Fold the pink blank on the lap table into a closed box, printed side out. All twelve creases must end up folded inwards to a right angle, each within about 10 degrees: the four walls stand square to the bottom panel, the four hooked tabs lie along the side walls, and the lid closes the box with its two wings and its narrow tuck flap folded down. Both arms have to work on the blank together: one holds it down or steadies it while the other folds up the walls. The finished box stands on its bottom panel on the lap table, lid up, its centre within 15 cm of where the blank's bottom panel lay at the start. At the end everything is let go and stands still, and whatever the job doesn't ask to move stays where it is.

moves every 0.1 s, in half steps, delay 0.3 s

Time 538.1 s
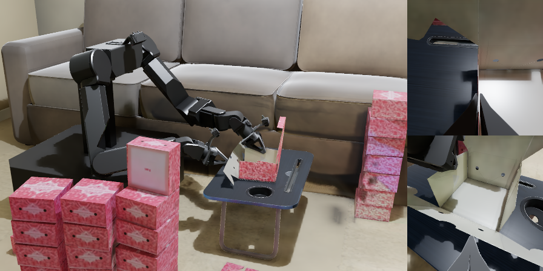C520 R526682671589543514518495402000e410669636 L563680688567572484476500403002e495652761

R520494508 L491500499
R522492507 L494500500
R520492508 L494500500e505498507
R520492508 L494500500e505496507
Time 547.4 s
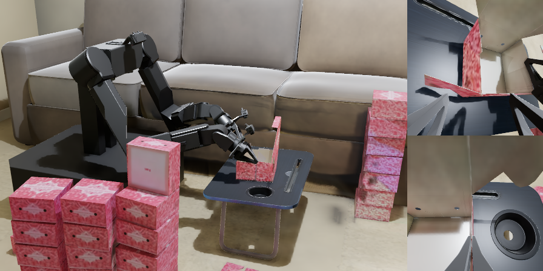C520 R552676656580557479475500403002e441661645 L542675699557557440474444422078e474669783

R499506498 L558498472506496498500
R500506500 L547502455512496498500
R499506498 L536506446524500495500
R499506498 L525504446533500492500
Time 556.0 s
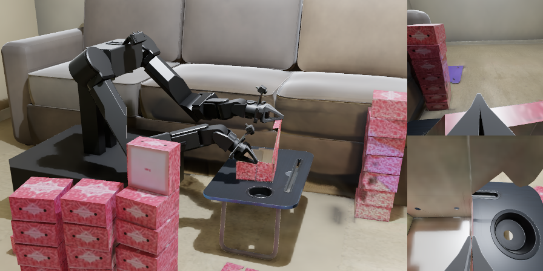C520 R552676656580557479475500403002e441661645 L577637675592511461461500408000e500646758

R499504498 L498510501
R499506498 L498510501
R500506500 L498508501
R500506500 L499506503
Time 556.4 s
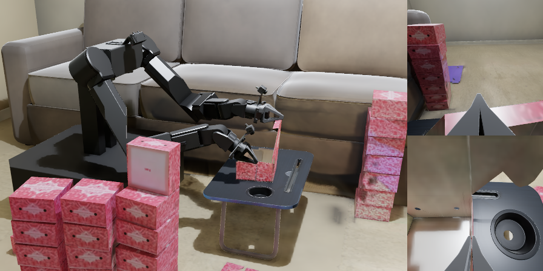C520 R552676656580557479475500403002e441661645 L577638675592511461461500408000e500646758

R500506500 L501506502
R499504498 L501506502
R499506498 L500506500
R500504500 L500506500
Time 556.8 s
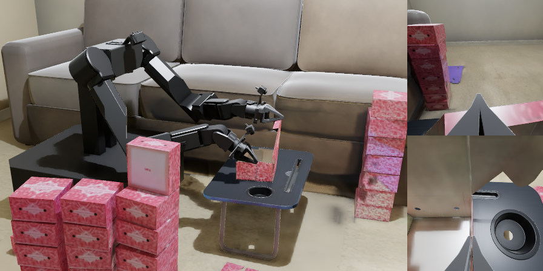C520 R552676656580557479475500403002e441661645 L577638675592511461461500408000e500646758

R499506498 L500504500
R500506500 L500504500
R499506498 L500504500
R499506498 L500504500
R499506498 L500504500
R500504500 L500504500
R499506498 L501490502
R500504500 L501476504
R499504498 L513474519505498513500
R499504498 L523472534509496524500
R499504498 L531470544509496524500
R499504498 L540470556509494520500
R499506498 L547472564512490521500
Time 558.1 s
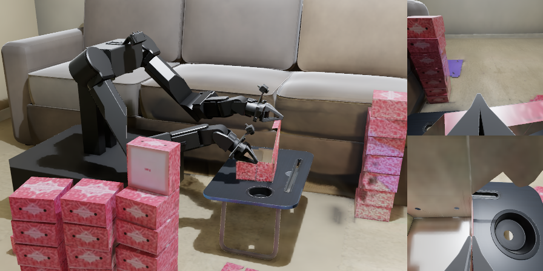C520 R552676656580557479475500403002e441661645 L577638675589526461461498408000e502643759

R499506498 L549472563512490521500
R499506498 L543484548511492524500
R499506498 L537494536512492526500
R499506498 L530500525512492526500
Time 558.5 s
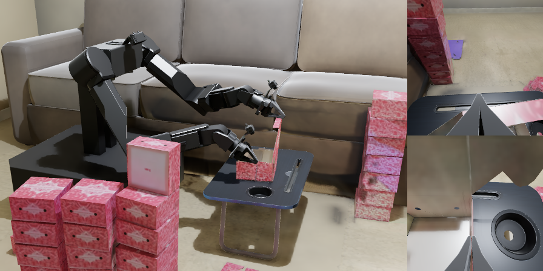C520 R552676656580557479475500403002e441661645 L580639682581547466462498408000e506636761

R499506498 L525506516512494527500
R499506498 L520514514513494529500
R499506498 L518520515514492531500
R499504498 L499522520509494520500
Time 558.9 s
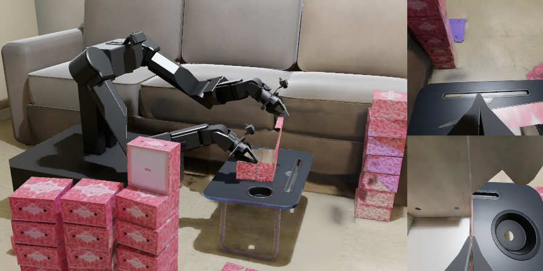C520 R552676656580557480475500403002e441661645 L583640684572563470463498407000e510629761

R499506498 L482524528507494506500
R499504498 L469524526
R499504498 L469526526
R499504498 L481526524
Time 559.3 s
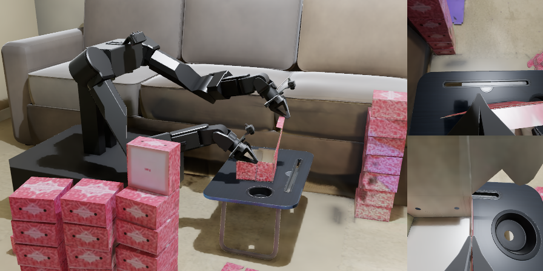C520 R552676656580557480475500403002e441661645 L583641684561575475466497406000e512624757

R499504498 L483528523
R499504498 L483528523505498502500
R499504498 L485528523505498502500
R499504498 L487528524505498502500
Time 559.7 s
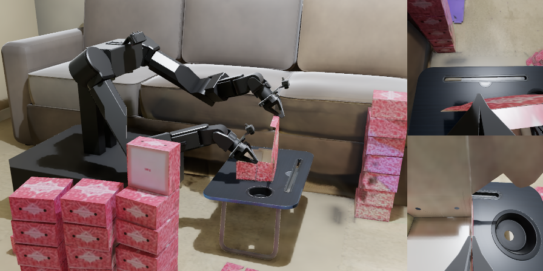C520 R552676656580557480475500403002e441661645 L578641686561575475466497406000e511626760

R499504498 L487530522507498502500
R499504498 L486530524507498502500
R499504498 L489530523507498502500
R499504498 L495528521507498502500
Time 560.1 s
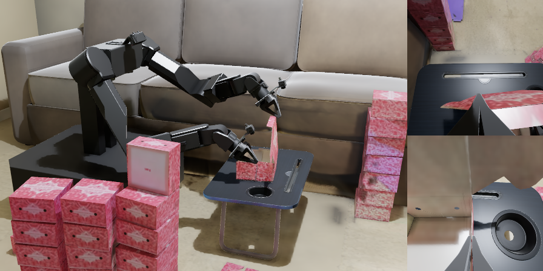C520 R552676656580557480475500403002e441661645 L575641686561575475466496406000e511628761

R499504498 L499528520505498502500e502500516
R499504498 L501528521505498502500e502500516
R499504498 L503526520507498502500
R499504498 L505526519507498502500
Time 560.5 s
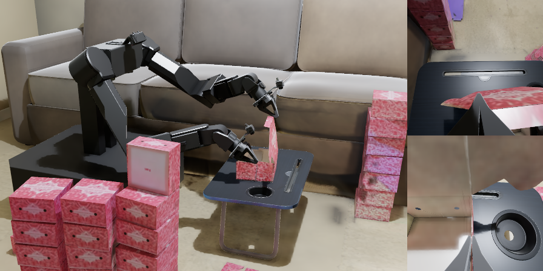C520 R552676656580557480475500403002e441661645 L573641687561575474466496406000e510629762

R499504498 L505526519509498501500
R499504498 L505526519508496504500
R499504498 L505526519508496504500
R499504498 L505526519507498502500
R499504498 L505524519507498502500
R499504498 L505526519508496504500
R499504498 L505526519508496504500
R499504498 L505524519507498502500
R499504498500502500519 L505526519507498502500
R499504498500502500519 L505524519507496502500
R502500499500502500513 L505522519507496502500
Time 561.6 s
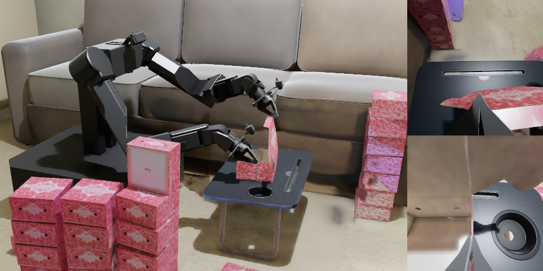C520 R552676656580557480475500403002e441661645 L573642687561575474465496406000e510629763

R504492499 L505496509
R504492499 L506478500
R504492499 L504478499
R506492498 L502484499
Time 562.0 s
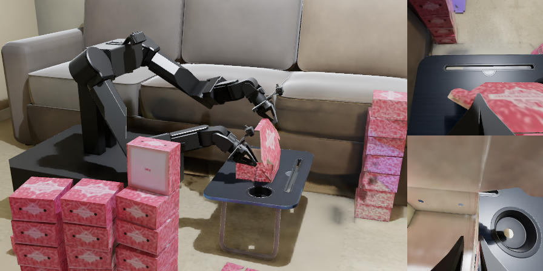C520 R551678656579558479475499403019e440661646 L573648690559578478467499406000e510630764

R492474501 L504486499
R481456505 L503486497
R465436515500498494500 L501488497
R455416512497498491500 L499492498
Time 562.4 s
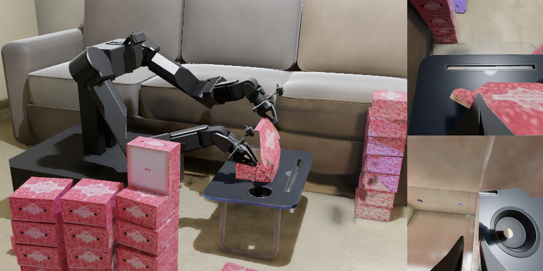C520 R551678656578558478474499403019e440661645 L573648690559578479467499406000e510630764

R460410483497498486500 L499496498
R474402458497496480500
R485418454498498482500
R489438459513498484492
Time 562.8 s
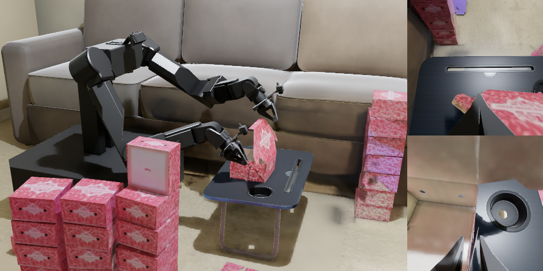C520 R541677657573564478473498404019e436663644 L573647690560577478467499406000e510630764

R491450476531496486492
R489448464533500486489
R490446455532500484492
R492446454531500485495
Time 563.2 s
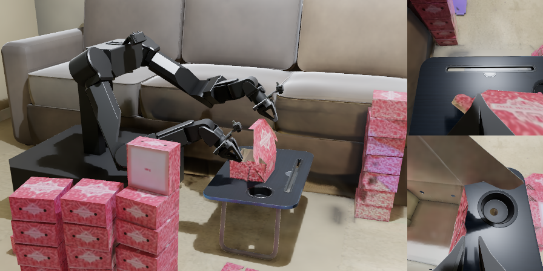C520 R535673652575565488476510404011e429663637 L573646690560577478467499406000e510630764

R490448455531500486500
R499448468516502486500
R498452467512504487500e490502497
R498452477519500487500
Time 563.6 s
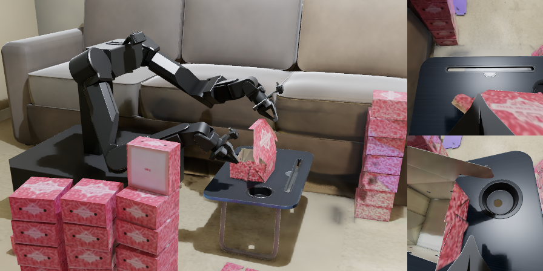C520 R532673647575566505477534409000e423664635 L573646690560577478467499406000e510630764

R499454468519502487500
R506456481509500488500
R506458475505502490500
R501462474509502490500
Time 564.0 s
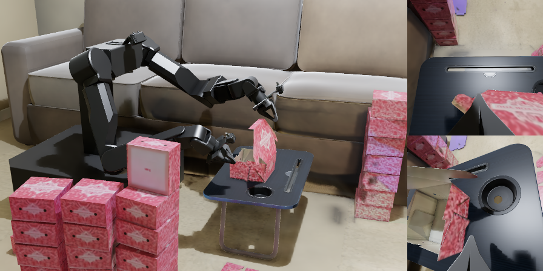C520 R529671643576562517479549416000e419665635 L573646690560577478467499406000e510630764

R501464468511504490500
R499466468512502491500
R500466470510502492500
R505462473503504490500
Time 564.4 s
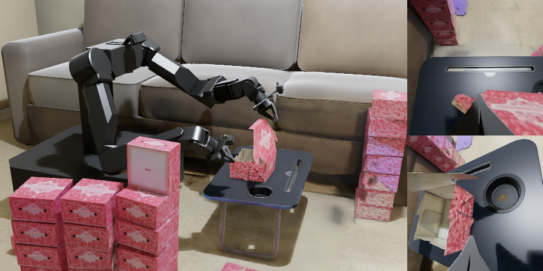C520 R528670642577560522480556419000e418666635 L573646690560577478467499406000e510630764

R508464480497504491500
R510464486496502489500
R509462488496502489500
R508464486497504491500
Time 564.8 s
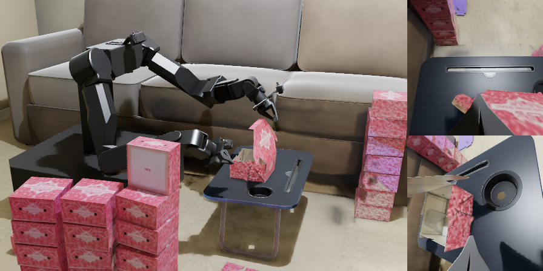C520 R527670640576559527480561424000e417666634 L573646690560577478467499406000e510630764

R510462486497504491500
R509464490497502492500
R506474493498500494500
R507474495497500492500
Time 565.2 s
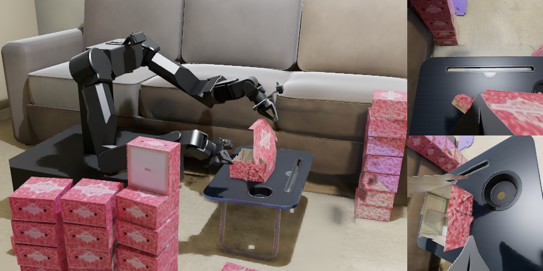C520 R527671639577558527480561424000e416666634 L573646690560577478467499406000e510630764

R508478497
R504486500
R503494501
hold
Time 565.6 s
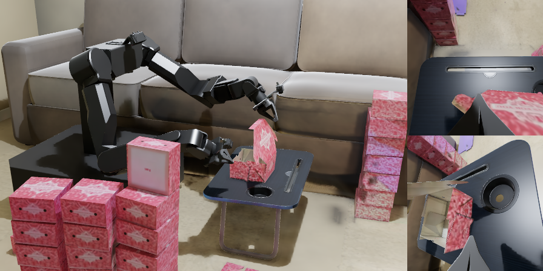C520 R527668638578557525480561423000e416666634 L573646690560577478467499406000e510630764

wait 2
R494492500504504499500 L490472497497510492500
R489484500508508497500 L478444493496522484500
R489486504508508497500 L480444497496520484500
R484490510509508497500 L467464497497508492500
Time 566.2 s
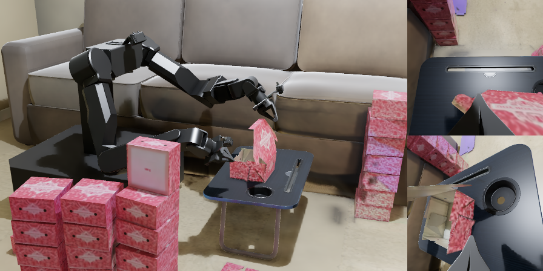C520 R528667637579556525480561424000e417666634 L573645689561576477466499406000e511629765

R480494514514508497500 L450478491
R479494518516510496500 L439488484
R483494523516508496500 L441498483e503492503
R487498524511504496500 L455504487e507486506
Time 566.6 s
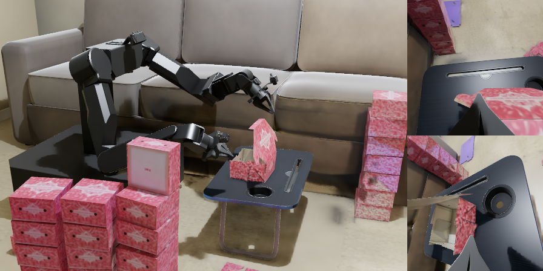C520 R526661635582553521477564427000e416666634 L568637689564572472459501409000e511629769

R492508520508502499500 L468512493
R496516518505500502500 L478506498
R497516520 L477512496
R497516520505498502500 L477518496e504492505
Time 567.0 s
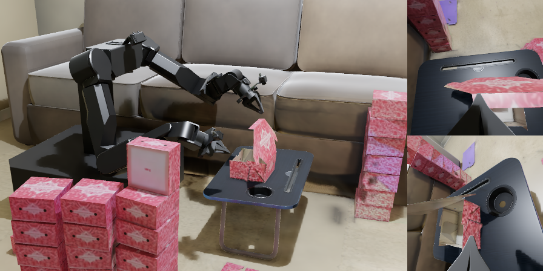C520 R523658635585549519475569432000e414668637 L558637686563572470457500410000e512628768

R497516520505498502500 L479518495e507486506
R499514513 L485514499
R498508507 L489500500
R499504503 L487506500
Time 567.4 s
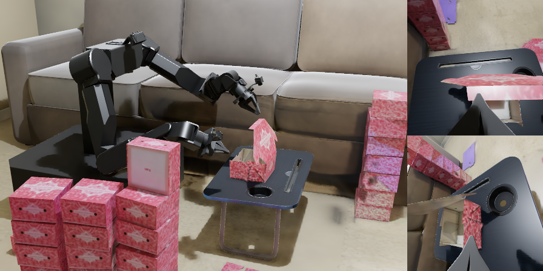C520 R523659636585549519475570433000e414669638 L554638685563572470458500409000e512627768

R499504503 L489508498e508482505
L491508499e508484505
L500498504
L501498504
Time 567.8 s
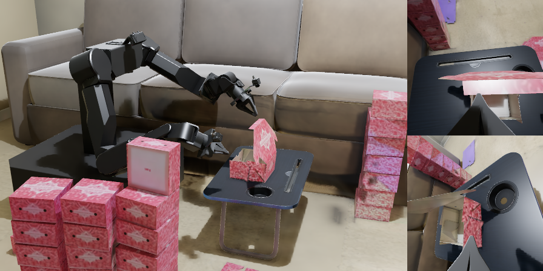C520 R523660637585549520475571434000e413669639 L551640685563572470458499409000e512626768

L501500504
L501500504
hold
hold
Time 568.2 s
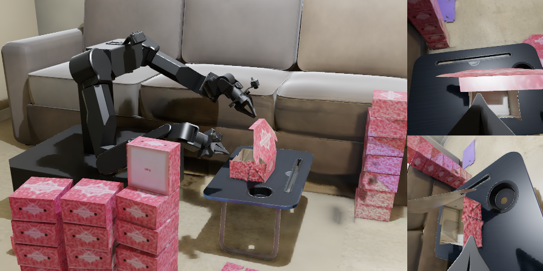C520 R523660637585549520475571434000e413669639 L551640685563571471457501410000e513625768

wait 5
L508510497
L512516493
L515518494
L510520498e503490497
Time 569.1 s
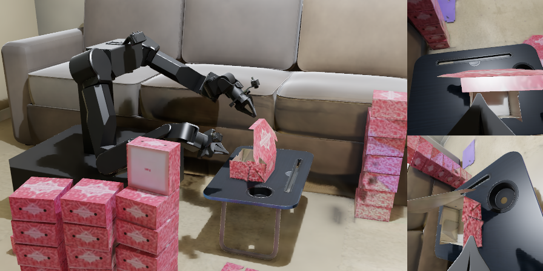C520 R523660637585549520475571434000e413669639 L552640685564571470457501410000e513625769

L508522499e504490499
L509518495
L514510497
L511514496
